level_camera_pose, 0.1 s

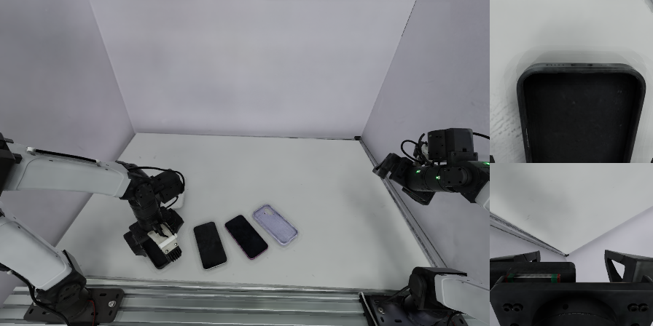R 417 450 464, -3 71 70, -84 -40 37, 99. L -235 611 367, 0 100 0, -71 0 -71, 95. Camera 652, 1 65 76, 100 -2 0
R604612366497571570416460537099 L441653342500600500429500429095

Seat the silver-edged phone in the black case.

L441640341500600500431500427095
